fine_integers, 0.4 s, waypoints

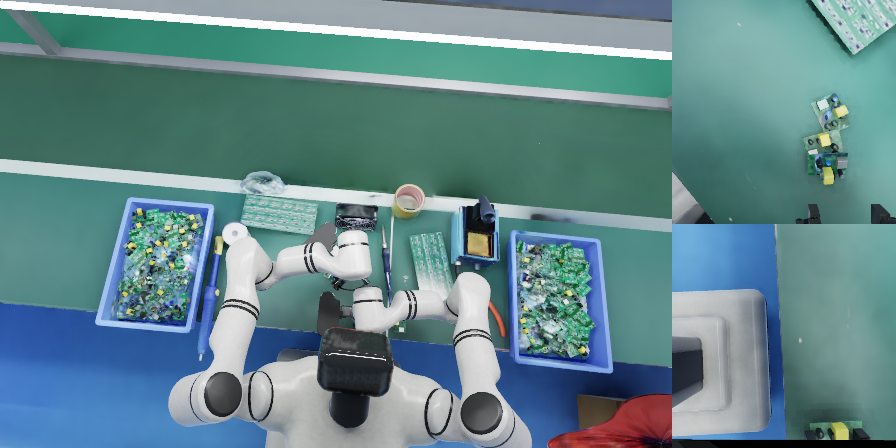R 182 -31 33, 1 -1 -100, 100 -1 1, 37. L 279 17 104, 4 1 -100, 78 -63 2, 48. Camera 79 38 1166, 31 2 -95, 9 -100 1
18236,-3061,3271,22264,21981,-5,3697,27943,1715,10365,28316,13486,646,4801

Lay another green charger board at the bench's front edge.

18072,-2850,2517,22186,22074,-10,0,27831,754,9893,28223,14650,1143,4830
